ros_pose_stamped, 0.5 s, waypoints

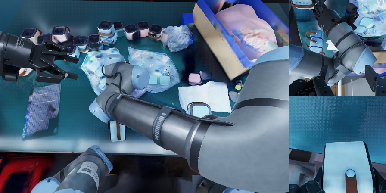R 270 131 97, -62 2 -78, 14 -98 -13, 71. L 375 228 391, 16 -74 -66, 98 22 -1, 59. Camera 94 -6 768, 45 2 -89, 4 -100 -1
right_pose: {position: {x: 0.2697, y: 0.1308, z: 0.0973}, orientation: {x: -0.940, y: -0.087, z: 0.327, w: 0.039}}
right_gripper: {position: 0.0711}
left_pose: {position: {x: 0.3752, y: 0.2280, z: 0.3907}, orientation: {x: 0.568, y: 0.711, z: -0.263, w: 0.319}}
left_gripper: {position: 0.0595}

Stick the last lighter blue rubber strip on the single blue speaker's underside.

right_pose: {position: {x: 0.2674, y: 0.1275, z: 0.0805}, orientation: {x: -0.937, y: -0.070, z: 0.342, w: -0.005}}
right_gripper: {position: 0.0544}
left_pose: {position: {x: 0.3752, y: 0.2283, z: 0.3909}, orientation: {x: 0.568, y: 0.711, z: -0.263, w: 0.319}}
left_gripper: {position: 0.0599}
